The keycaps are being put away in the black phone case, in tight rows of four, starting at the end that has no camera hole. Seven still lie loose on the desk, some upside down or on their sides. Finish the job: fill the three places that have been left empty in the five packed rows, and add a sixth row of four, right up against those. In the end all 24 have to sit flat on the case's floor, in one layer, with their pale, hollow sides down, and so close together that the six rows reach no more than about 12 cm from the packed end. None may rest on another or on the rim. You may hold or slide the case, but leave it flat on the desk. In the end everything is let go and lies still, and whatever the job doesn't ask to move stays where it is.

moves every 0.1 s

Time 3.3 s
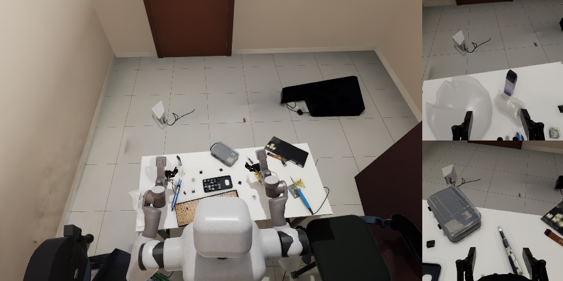C557 R548797398480559578597501524070e575789274 L431796389503557582600501496071e412785261

R498503498495494498460
R496505495490489496460
R497505495489487494471
R494506494490486494490
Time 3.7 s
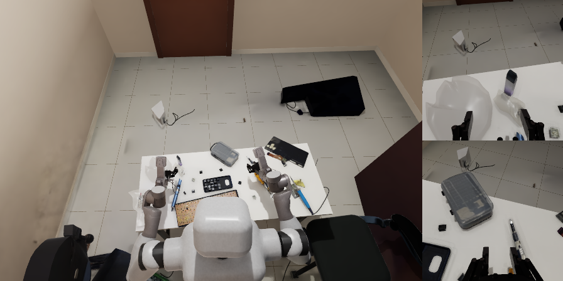C557 R544799395470569566592502539030e588784283 L431796389503557582600501496071e412785261

R498510492489486491500
R498512491488485490500e561447542
R500510493490486490500
R498509494491486490500
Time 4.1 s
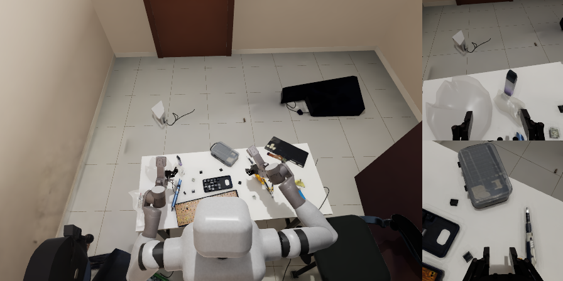C557 R542804391467581549584501555029e609768296 L431796389503557582600501496071e412785261

R495509493491485491500e520456538
R496508494491486490500
R497507495492486490500
R495506495493486490500
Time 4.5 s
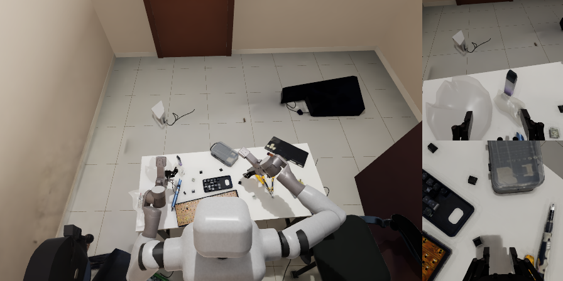C557 R538809385469591526568502573029e614750312 L431796389503557582600501496071e412785261

R495506496494486489500
R494506495494485489500
R494506496495485488500
R493506496495486488500
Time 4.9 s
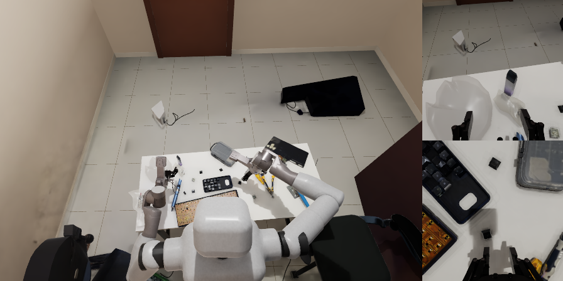C557 R535814381480597510551502586029e611738325 L431796389503557582600501496071e412785261

R496502499498492493500
R497501500499493494500
R497505497498492493500e486481517
R495505496498492493500e484480518
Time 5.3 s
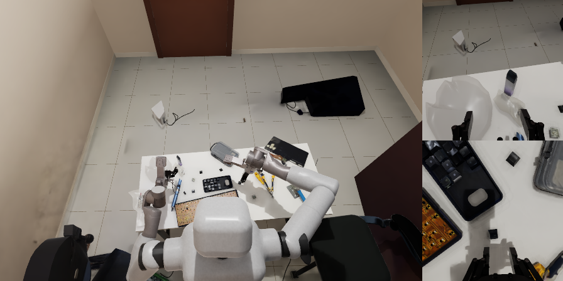C557 R533816380488599505541501591029e605731333 L431796389503557582600501496071e412785261

R497502499499494495500
R497503499498494495500
R498504499498493493500
R497505499499492493500
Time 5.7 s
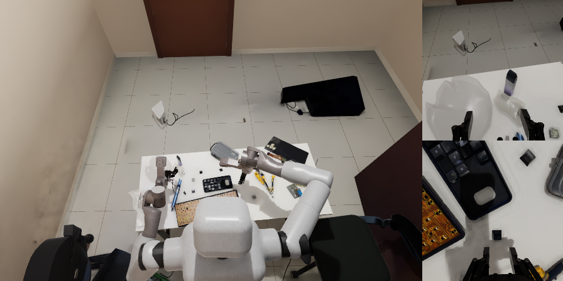C557 R532817379495600501534501594029e600727338 L431796389503557582600501496071e412785261

R498504499499493494500e481480513
R499502500499496497500e488483508
R502498504
R501498503
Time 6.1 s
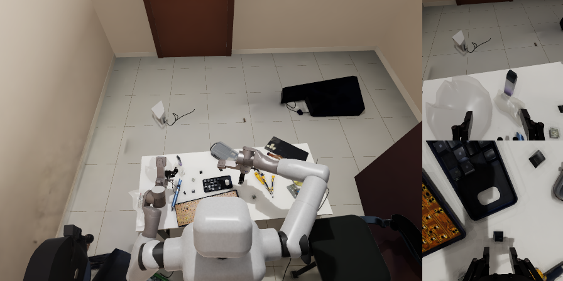C557 R532818378500600499528501596029e595722341 L431796389503557582600501496071e412785261

hold
hold
R499505501501501500500
R497510501
R496512499
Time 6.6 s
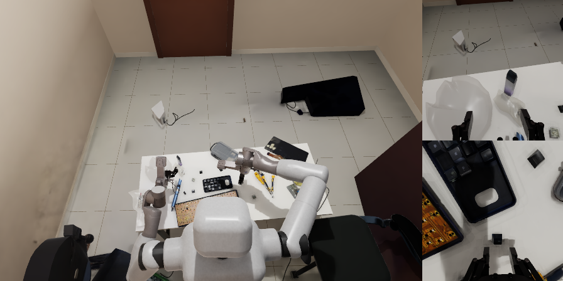C557 R532820379500600500528500596029e595723341 L431796389503557582600501496071e412785261

R497511500499501500500e492497505
R498509500e492494505
R501504502
R500504501
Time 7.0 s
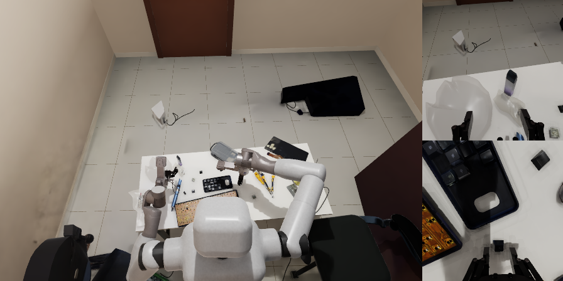C557 R531823379500600500529500596029e593722343 L431796389503557582600501496071e412785261

R500506500
R500507499e494493503
R500506499e493490504
R502503502
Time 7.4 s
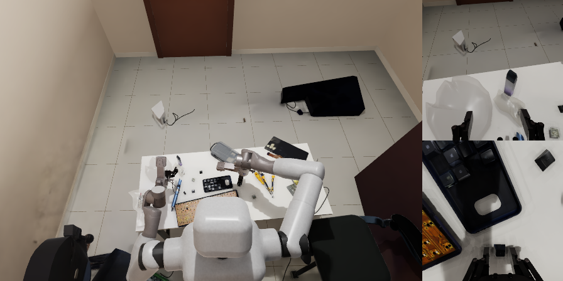C557 R531826379500600499529501596029e591721344 L431796389503557582600501496071e412785261

R501502501501500500481
R500501500500500500481
R500500498499500500488
hold
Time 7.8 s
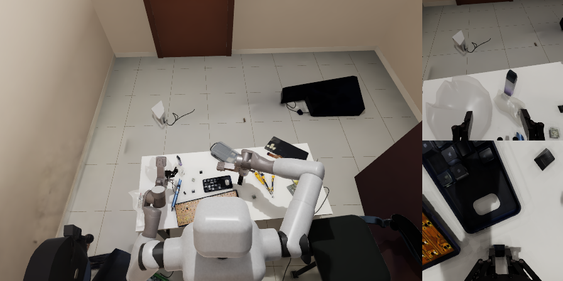C557 R531826379500600500529500596014e591720344 L431796389503557582600501496071e412785261

hold
hold
R500500500500501500505
hold
hold
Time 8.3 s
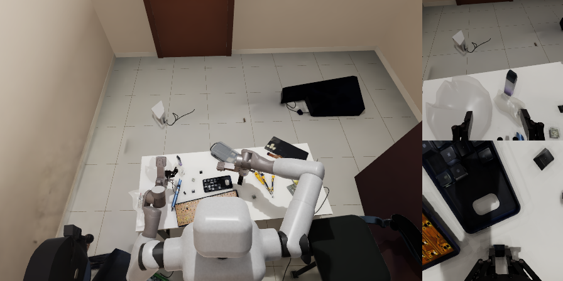C557 R531826379500600500530500596014e591720344 L431796389503557582600501496071e412785261

hold
R499492500
R500484500
R490483498501493500500
R481488496501486500500e482477507
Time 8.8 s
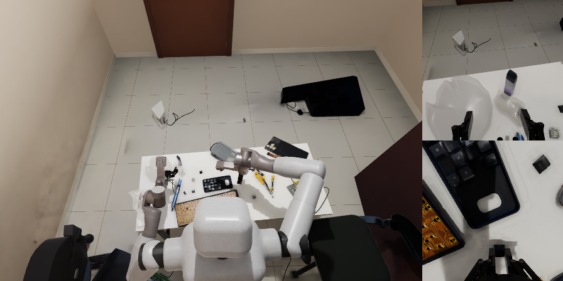C557 R530822379500600500527500596014e591718344 L431796389503557582600501496071e412785261

R471494492500484500500e473480510
R470497492501485499500
R476500494501489500500
R480500494500491500500
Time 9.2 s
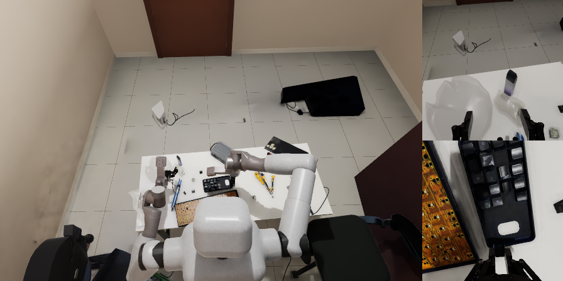C557 R518820375499600500507500600014e581713348 L431796389503557582600501496071e412785261

R481500495500492499500
R480500495501492499500
R484500496501493500500e482493503
R490500497500496500500e487492502
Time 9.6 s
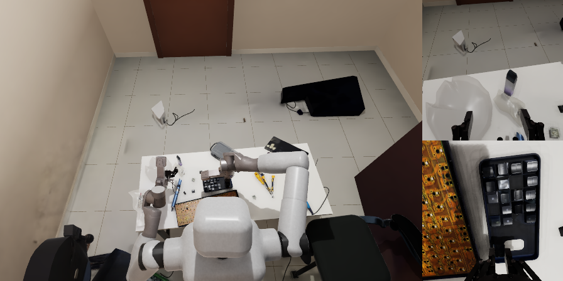C557 R511820372500600499496501600014e574711349 L431796389503557582600501496071e412785261

R493501500501496499500
R493502500501495500500
R493503498500494500500
R494503499500495500500
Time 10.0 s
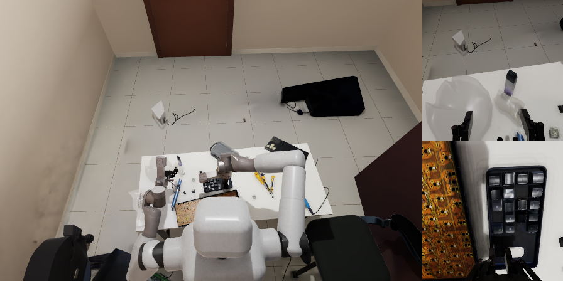C557 R508821372500600500489500599014e571710350 L431796389503557582600501496071e412785261

R494502499500495500500
R494502499500495499500
R496502500501497499500
R498501501
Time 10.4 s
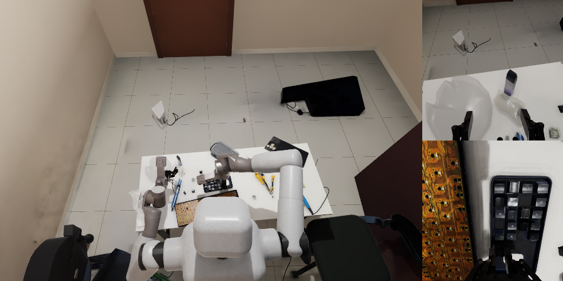C557 R505822371500600500483500599014e568710350 L431796389503557582600501496071e412785261

hold
hold
hold
R501503500
R502505500
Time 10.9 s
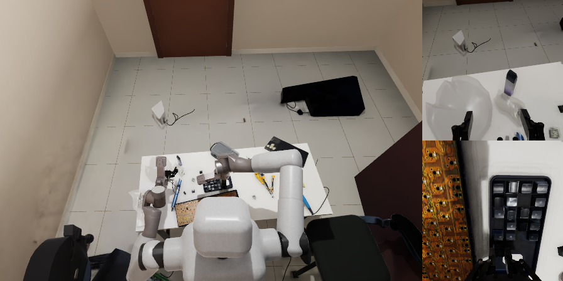C557 R505822372500600500483500599014e568710350 L431796389503557582600501496071e412785261

R501505500
R500504501
R499504500
R499504499
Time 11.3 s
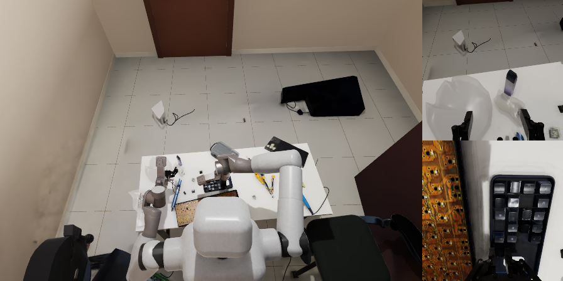C557 R505824371500600500483500599014e567711351 L431796389503557582600501496071e412785261

R499503499
Re503505500
Re503505500
hold
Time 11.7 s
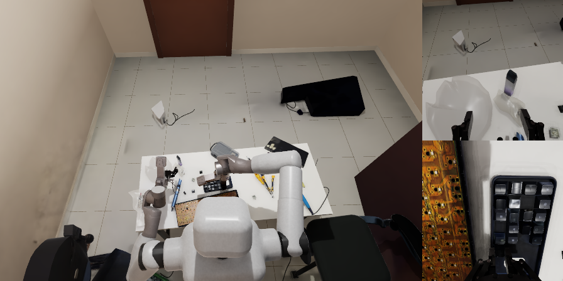C557 R505825371501600500483500599014e568712351 L431796389503557582600501496071e412785261

hold
hold
R500500500500500501514
R500499500500500501507
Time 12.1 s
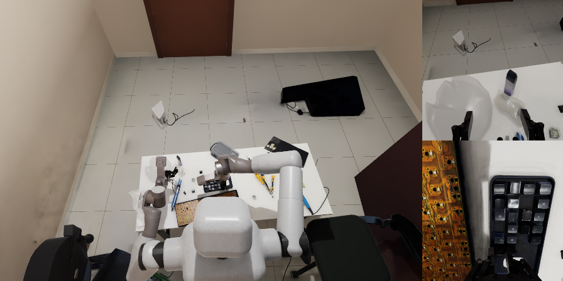C557 R505824372500600500483500599017e568713351 L431796389503557582600501496071e412785261

R500492500
R500485498
R499487510500496500508
R497492521500492500508
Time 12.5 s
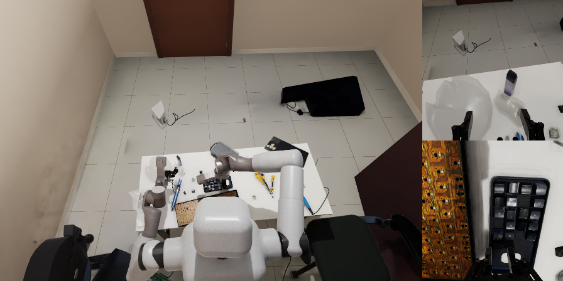C557 R505821373500600499478501598025e568710350 L431796389503557582600501496071e412785261

R498497533501491499505
R498498538501492500500
R499498532501495500500e493510502
R499499528501496499500e495513502
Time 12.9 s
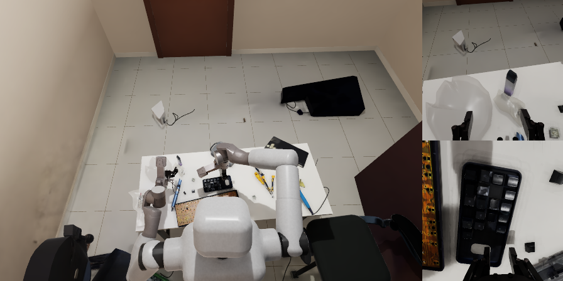C557 R505820386501600500468500595028e563710351 L431796389503557582600501496071e412785261

R496501523499495501500
R496500522500496501500
R499499519501497500500
R499500513
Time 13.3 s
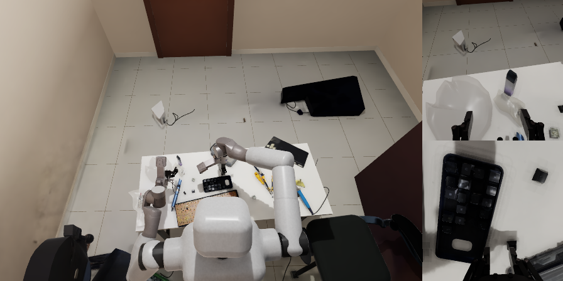C557 R504820394500600500462500593028e559713351 L431796389503557582600501496071e412785261

R500501510500497500500e499511501
R499502509500496500500e500512501
R497503507
R498502507500498500500
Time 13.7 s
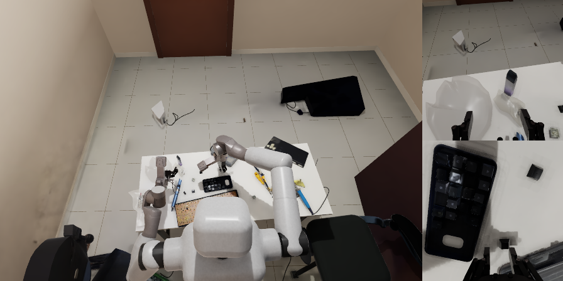C557 R504821398500600500458500591028e558717352 L431796389503557582600501496071e412785261

R499501507500497500500
R499501508500497500500
R500502506
R500501503
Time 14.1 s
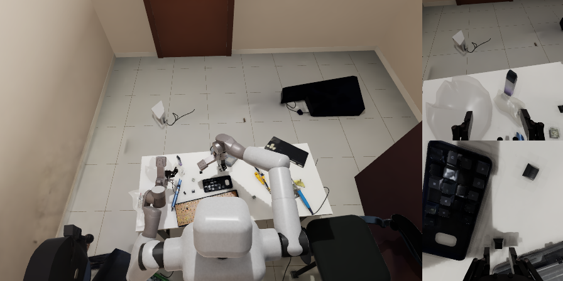C557 R503821400500600500455500589028e556718352 L431796389503557582600501496071e412785261

hold
hold
hold
R500504500500499500500
R500507500500498500500
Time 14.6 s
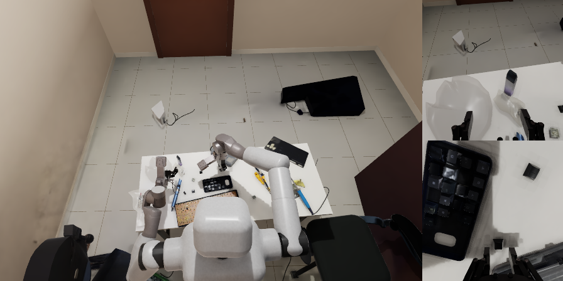C557 R503822400500600500454500589028e556718352 L431796389503557582600501496071e412785261

R501508500
R500507500
R500507500500499500500
R500506500
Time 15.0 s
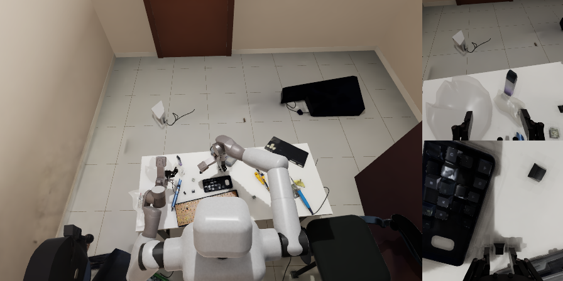C557 R503825400500600500453500588028e555720351 L431796389503557582600501496071e412785261

R500504501
R500503501e503507500
R500502500500500500481e504506500
R499501499499501501481
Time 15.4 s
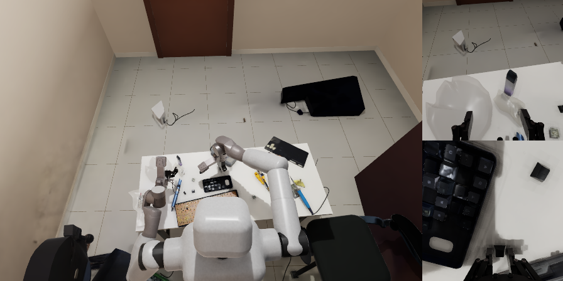C557 R503826400501600500453501588018e556722351 L431796389503557582600501496071e412785261

R499500500500500501489
hold
hold
hold
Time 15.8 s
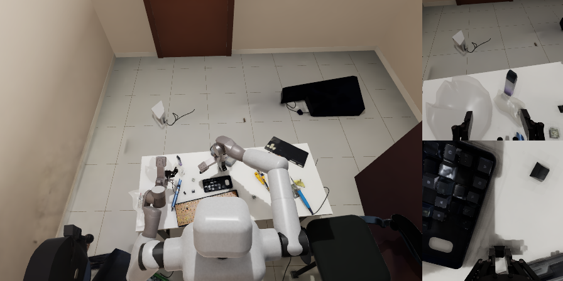C557 R503826400500600500453500588014e556722351 L431796389503557582600501496071e412785261

R500499500500500500505
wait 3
R500491501
R500483501
R497484490500506500500
R495489479500513500500
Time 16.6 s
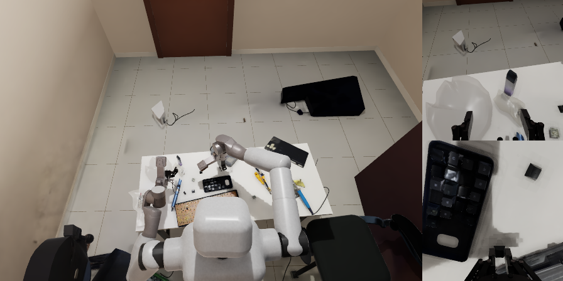C557 R503822399501600500456500590014e558719352 L431796389503557582600501496071e412785261

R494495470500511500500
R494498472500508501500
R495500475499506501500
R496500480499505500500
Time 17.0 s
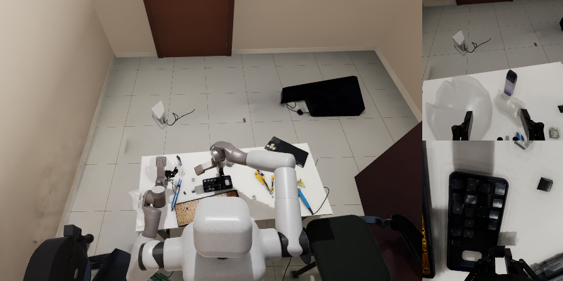C557 R501821388500600500470500596014e563718351 L431796389503557582600501496071e412785261

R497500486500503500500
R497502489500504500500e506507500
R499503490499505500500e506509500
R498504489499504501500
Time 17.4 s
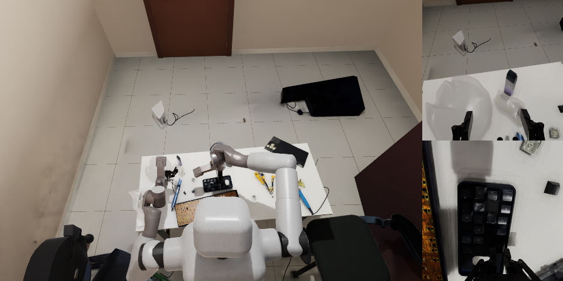C557 R500821384500600500476500597010e565719351 L431796389503557582600501496071e412785261

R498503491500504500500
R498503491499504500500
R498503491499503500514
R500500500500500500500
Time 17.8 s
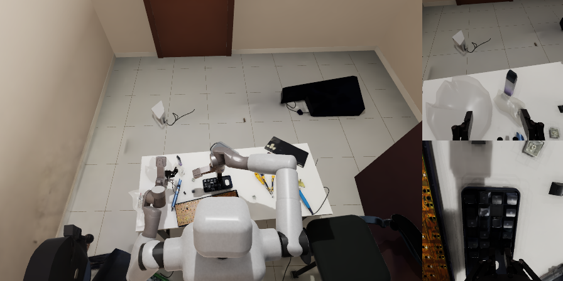C557 R499822381501600500481500598013e565721351 L431796389503557582600501496071e412785261

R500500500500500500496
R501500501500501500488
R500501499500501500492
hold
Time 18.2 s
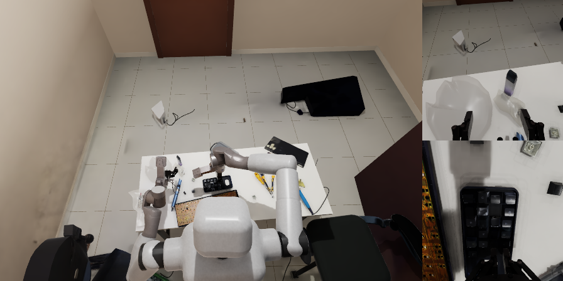C557 R499821382500600501481499598009e565721351 L431796389503557582600501496071e412785261

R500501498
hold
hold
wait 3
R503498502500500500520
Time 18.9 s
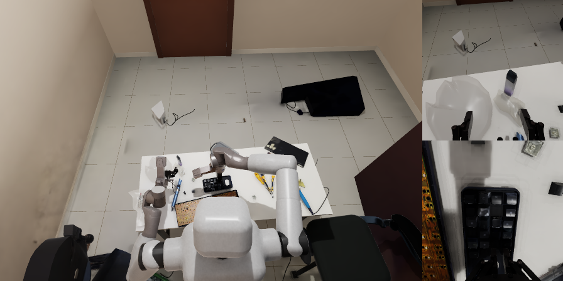C557 R499822381500600500481500598009e566721351 L431796389503557582600501496071e412785261

R506496504499500500520
R507496505499500500512
R505497505
R505498505
